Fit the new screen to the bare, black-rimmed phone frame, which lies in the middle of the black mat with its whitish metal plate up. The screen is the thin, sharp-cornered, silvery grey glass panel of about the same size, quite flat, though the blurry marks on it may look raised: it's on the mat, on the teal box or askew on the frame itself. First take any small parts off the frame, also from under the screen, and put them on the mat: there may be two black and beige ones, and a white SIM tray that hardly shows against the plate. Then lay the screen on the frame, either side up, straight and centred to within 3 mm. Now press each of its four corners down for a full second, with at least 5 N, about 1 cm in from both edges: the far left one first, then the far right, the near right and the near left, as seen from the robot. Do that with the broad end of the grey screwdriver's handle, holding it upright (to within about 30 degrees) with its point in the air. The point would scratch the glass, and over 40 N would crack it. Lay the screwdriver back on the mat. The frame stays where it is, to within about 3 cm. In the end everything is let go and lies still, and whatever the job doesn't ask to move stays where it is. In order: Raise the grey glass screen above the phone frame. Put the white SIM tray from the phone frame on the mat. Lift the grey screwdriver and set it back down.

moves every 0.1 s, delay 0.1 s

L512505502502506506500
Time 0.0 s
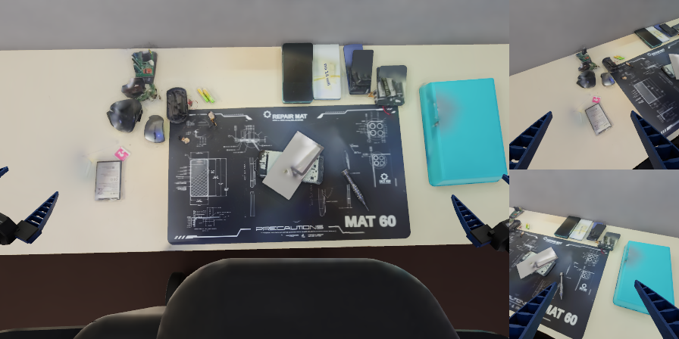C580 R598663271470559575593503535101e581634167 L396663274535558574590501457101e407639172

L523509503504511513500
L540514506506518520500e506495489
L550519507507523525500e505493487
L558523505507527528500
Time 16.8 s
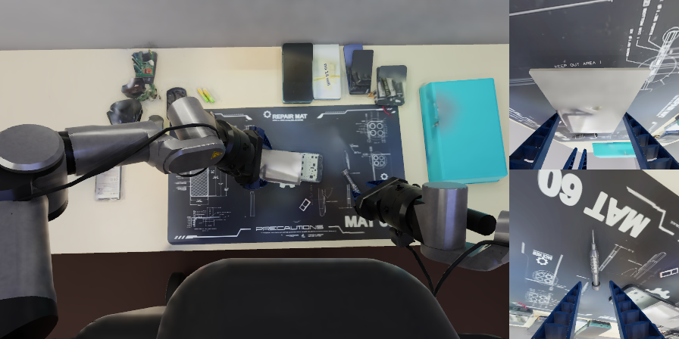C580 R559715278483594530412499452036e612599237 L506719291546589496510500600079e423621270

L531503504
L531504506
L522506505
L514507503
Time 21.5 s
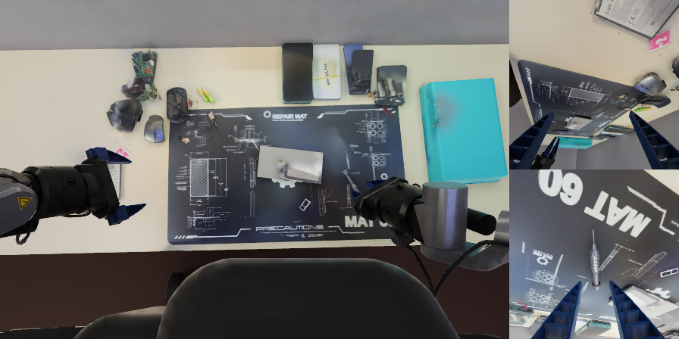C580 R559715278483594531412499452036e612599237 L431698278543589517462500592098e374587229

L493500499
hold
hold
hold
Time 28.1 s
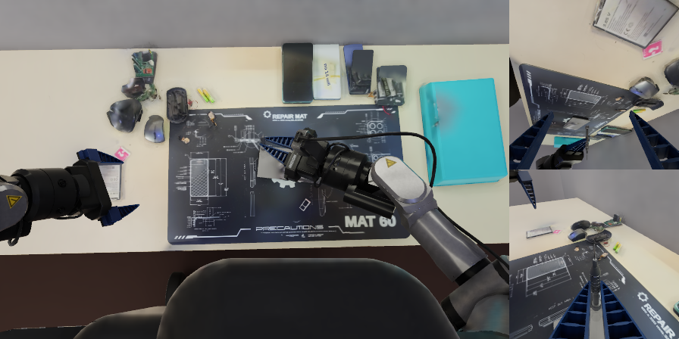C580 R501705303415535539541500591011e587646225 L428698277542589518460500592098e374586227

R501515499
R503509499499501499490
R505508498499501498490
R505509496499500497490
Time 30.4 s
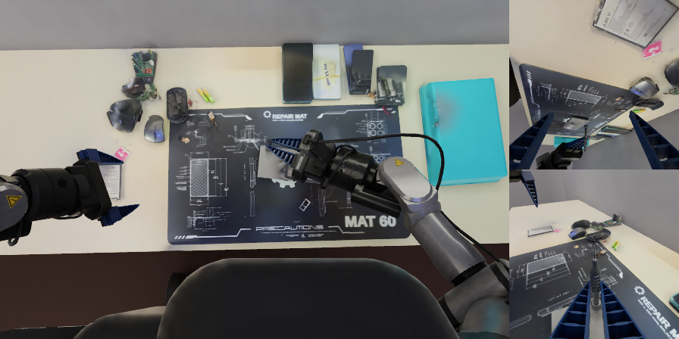C580 R507706302414532538541500591011e587646224 L428698277542589518460500592098e374586227

R556500496500501501490
R556501496
R547503496
R537504497
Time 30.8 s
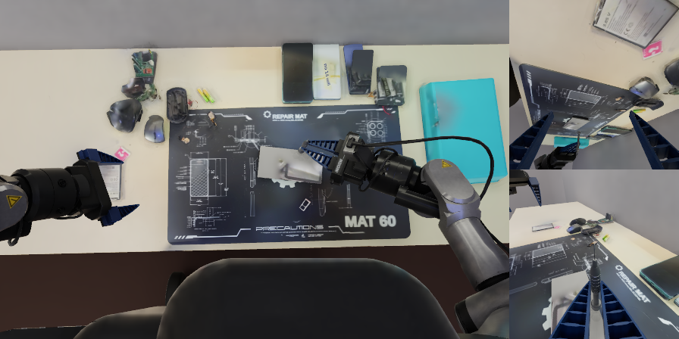C580 R527705301413531539541500591011e592643221 L428698277542589518460500592098e374586227

R522508496499500498490e499501498
R513512497499501496490e498502497
R506510497
R504510495499500498490
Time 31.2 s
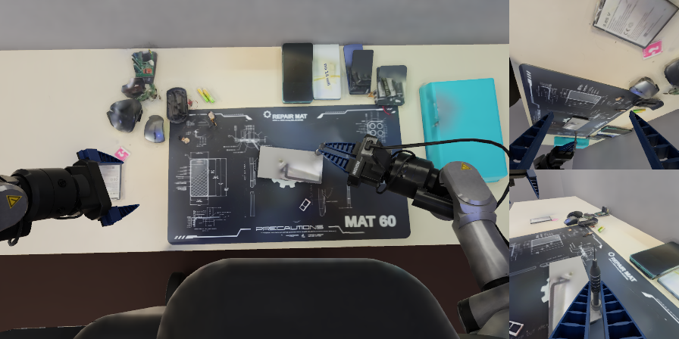C580 R535708300414534539541499591011e593642221 L428698277542589518460500592098e374586227

R503509495498500497490
R502508496499500497490
R503506496
R503506496
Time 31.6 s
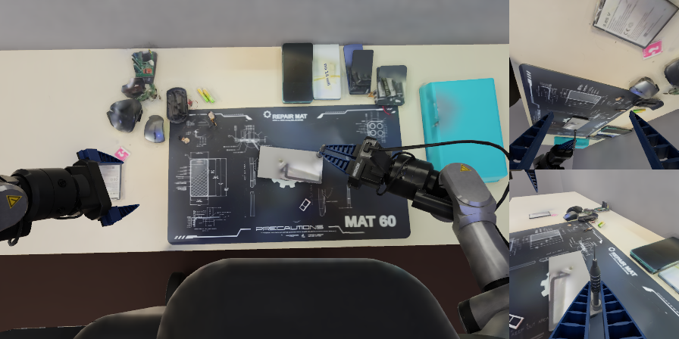C580 R536710299415536539541499591011e593642221 L428698277542589518460500592098e374586227

R502506496
R502506496
R503506496
R502506496
R502506497
R502506497
R502506497
R502506497
R502506497
R502506497
R502505497
R499498499499500501490
R495490501500500504490
R494487488501500504490
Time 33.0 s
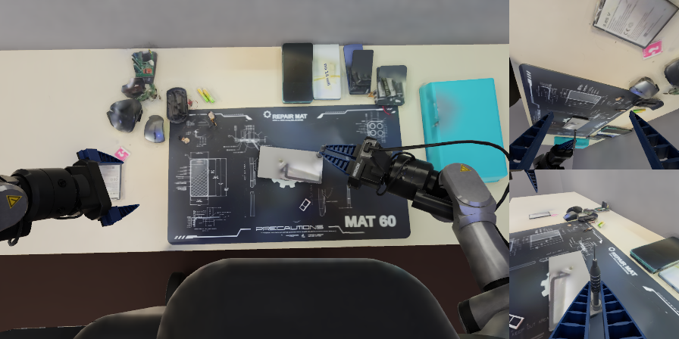C580 R536709299415535539541499591011e593642220 L428698277542589518460500592098e374586227

R494488475
R496496465499499501490
R495499464499499502490
R500506476500500500490
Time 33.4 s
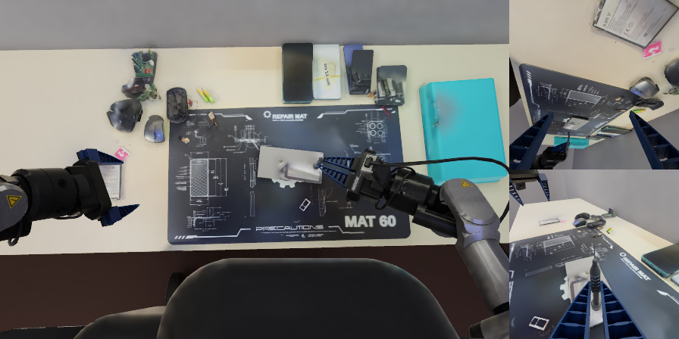C580 R533706289413532538541500591011e596641212 L428698277542589518460500592098e374586227

R504511487499501497490
R504509496499501497490
R503506497499500498490
R503507498499500498490
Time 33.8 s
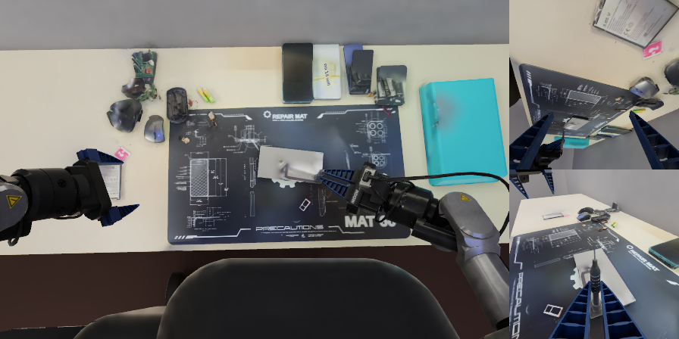C580 R534709284415535539541499591011e596640207 L428698277542589518460500592098e374586227

R503507498499500498490
R502506499
R502505499
R502505498
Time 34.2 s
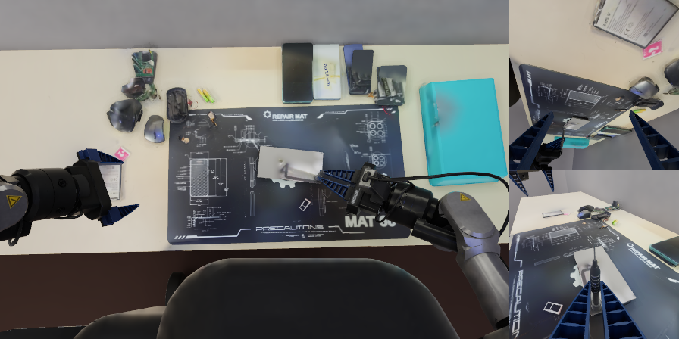C580 R535710284415535538541499591011e596640208 L428698277542589518460500592098e374586227

R503505498
R503505498
R502505498
R502505498
R503505498
R503505498
R502505498
R502505498
R502505498
R503505498
R499498500500500501490
R495490502501500503490
R483488503
R472489504
R457493503
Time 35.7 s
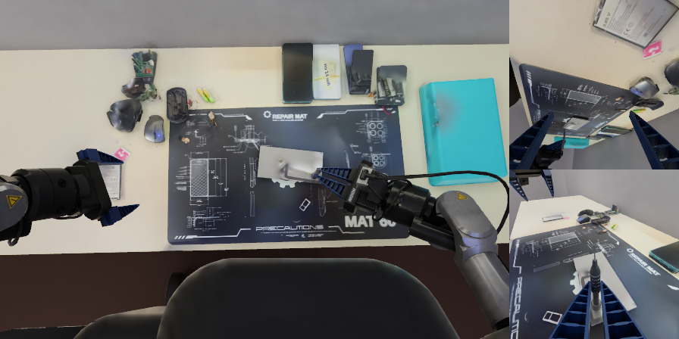C580 R531707285414534539541499591011e596641208 L428698277542589518460500592098e374586227

R448495503500499502490
R443494504500499503490
R443495506
R451496505e480514508
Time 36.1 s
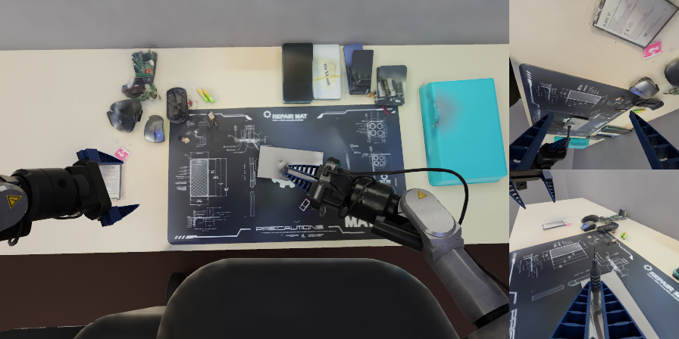C580 R511707287414533539542501591011e591644209 L428698277542589518460500592098e374586227

R460497504e481513507
R481502503500500500490
R496507500500500498490
R504509500
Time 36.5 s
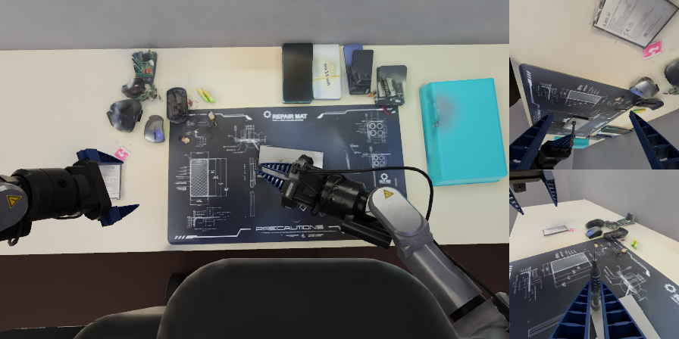C580 R499708288414534539541500591011e586648211 L428698277542589518460500592098e374586227

R503507499500500498490
R503505500
R503506499500500498490
R503505500
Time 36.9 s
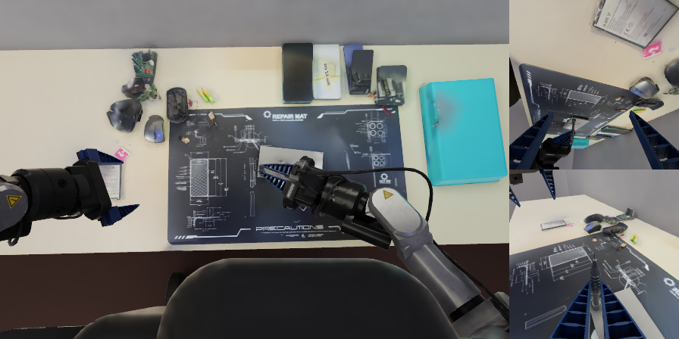C580 R500710288415535539541499591011e586648211 L428698277542589518460500592098e374586227

R503505500
R503505499
R503505499
R503505499
R503505499
R503505499
R503505499
R503505499
R503505499
R503505499
R503505499
R503505499
R499498500500500501490
R494491501500500503490
R501489500504494499490
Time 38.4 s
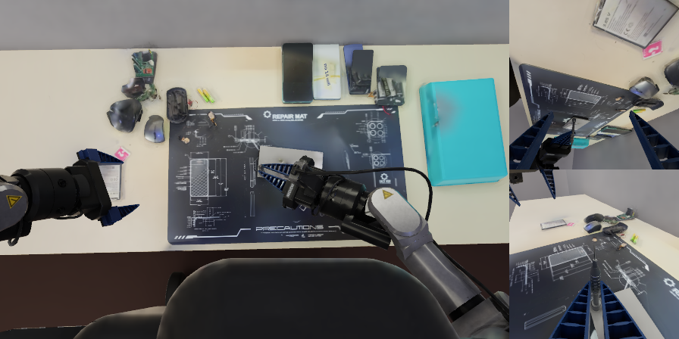C580 R500710288415535539541499591012e586648212 L428698277542589518460500592098e374586227

R509490498509488493490
R522492498516481486490
R526490495519476483490
R532493496522473481490
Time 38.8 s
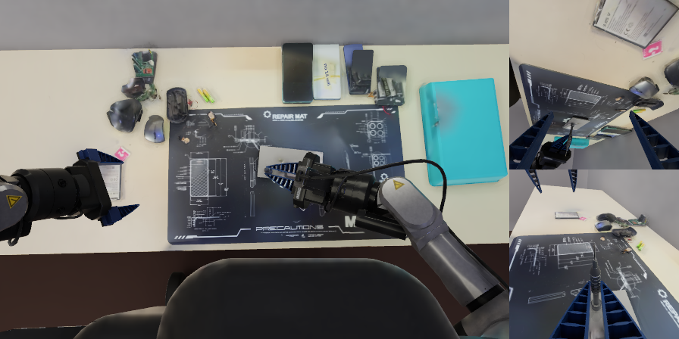C580 R505707286413541527520480596011e592643216 L428698277542589518460500592098e374586227

R533497496524470480490
R534502496524470479490
R534503496524470478490
R534505495524470479490
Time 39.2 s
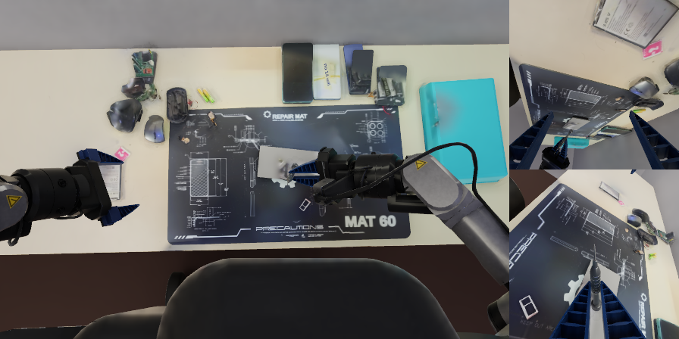C580 R519707284421561508470450581011e600634224 L428698277542589518460500592098e374586227

R534506496524470479490e510484506
R533507495523470479490e510485501
R532506495523471479490
R534507494523470479490
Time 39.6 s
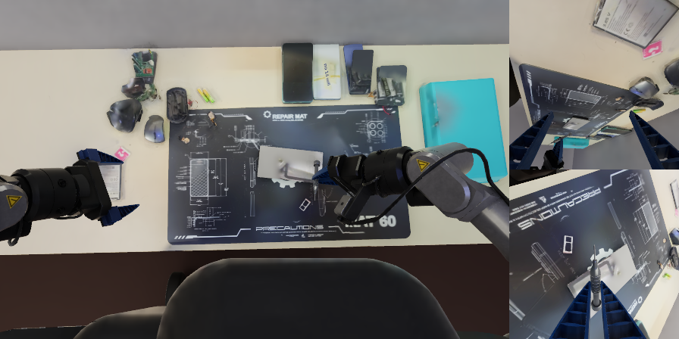C580 R534711282443582503425446538011e605627226 L428698277542589518460500592098e374586227

R533507493523470479490
R533509494523470479490
R532510491523470480490
R530512491520473481490
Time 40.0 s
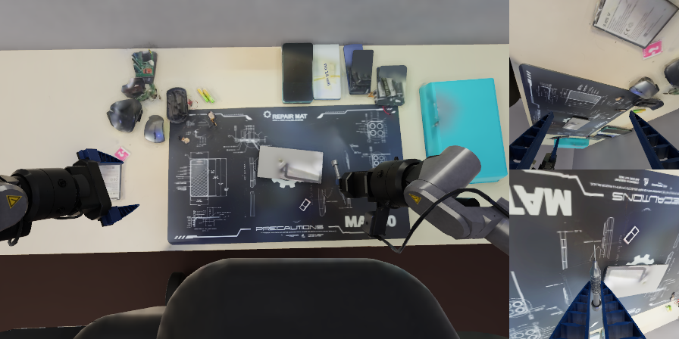C580 R549714281468593515406470483011e610620224 L428698277542589518460500592098e374586227

R526513489517476483490
R517516492512484489490e500506482
R511521492507490494490e497512485
R504517495503496498490
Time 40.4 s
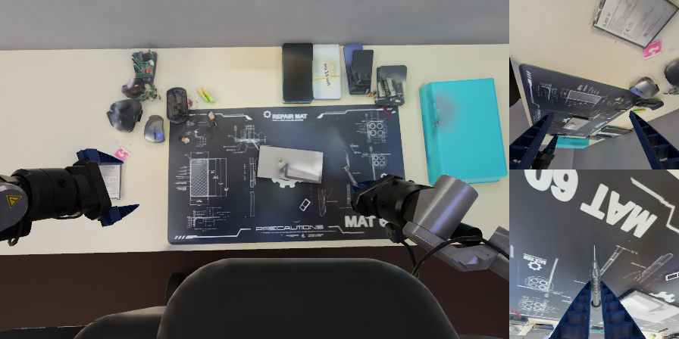C580 R559720279481594530413498451011e611619218 L428698277542589518460500592098e374586227

R501512496
R498505499
R499502500
hold
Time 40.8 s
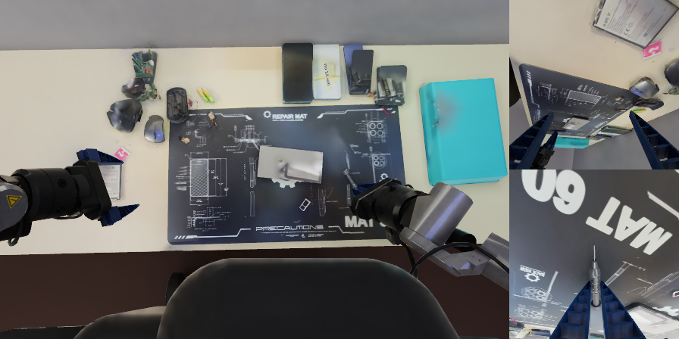C580 R559724278482593531414500450011e610621216 L428698277542589518460500592098e374586227

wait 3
R499500499499500500530
R499500499499500500529
R499500500500500500522
R500500501500500500505
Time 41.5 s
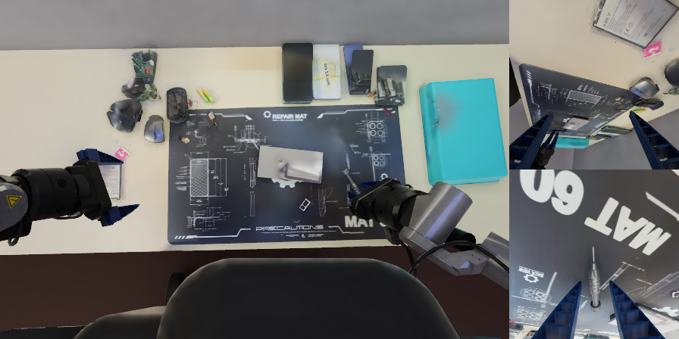C580 R559724278482594530414499450037e610621216 L428698277542589518460500592098e374586227

hold
hold
hold
R502486500
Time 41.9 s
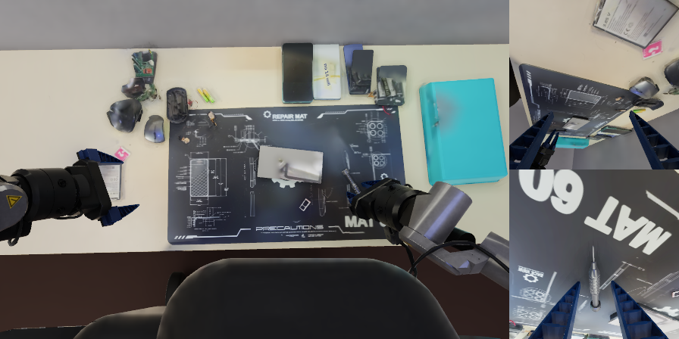C580 R559724278482594530414499450040e611620216 L428698277542589518460500592098e374586227

R504473500
R519467501
R533469499
R547472500
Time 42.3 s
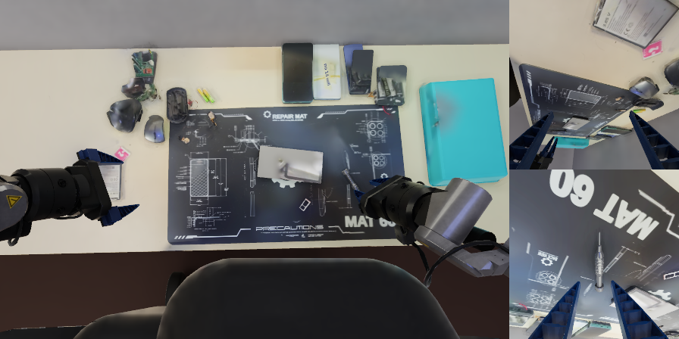C580 R563714278481594530414498450040e614611217 L428698277542589518460500592098e374586227

R551474500
R553476501
R551478500
R540484500
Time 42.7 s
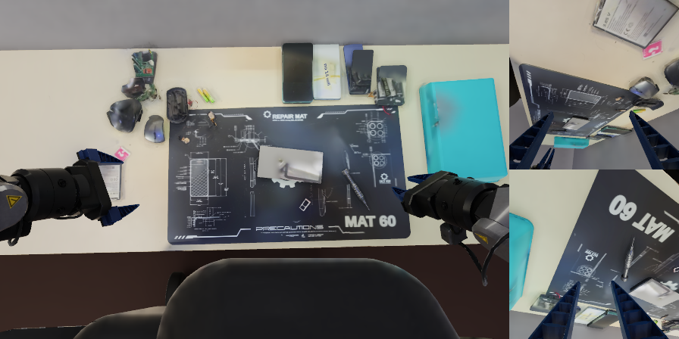C580 R582703278480593530414498449040e618590217 L428698277542589518460500592098e374586227

R529488501
R514494500
R506498501
hold
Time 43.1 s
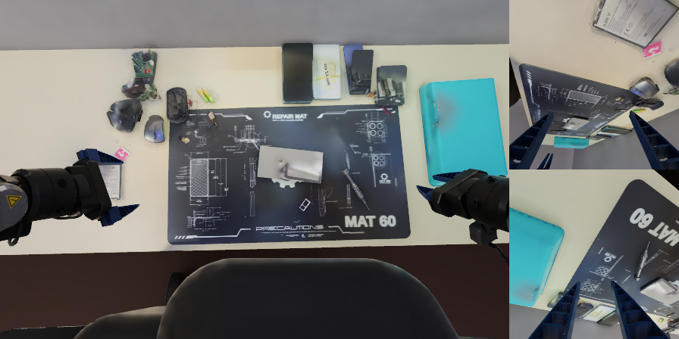C580 R592699279482594530414499450040e617581218 L428698277542589518460500592098e374586227

hold
hold
hold
hold
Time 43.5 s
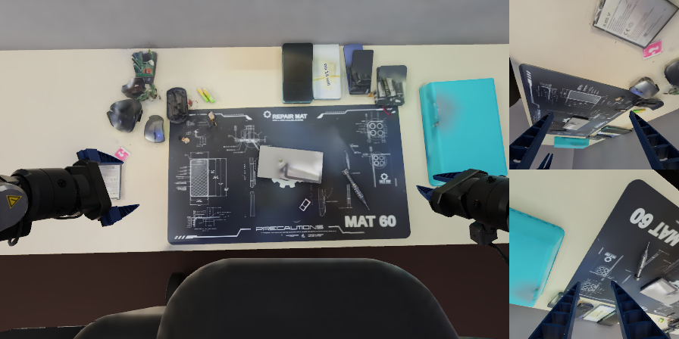C580 R592699279482594530414499450040e617581218 L428698277542589518460500592098e374586227

hold
hold
hold
hold
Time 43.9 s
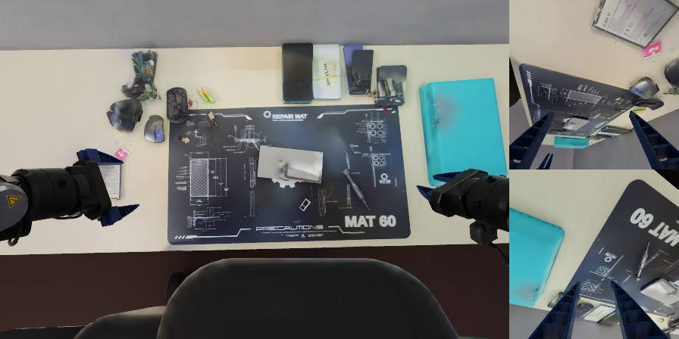C580 R592699279482594530414499450040e617581218 L428698277542589518460500592098e374586227

hold
hold
hold
hold
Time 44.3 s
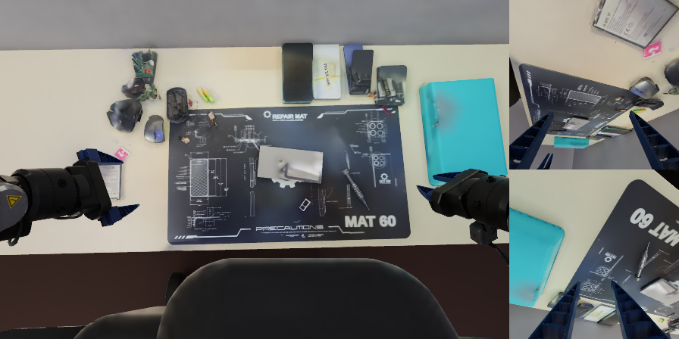C580 R592699279482594530414499450040e617581218 L428698277542589518460500592098e374586227

done
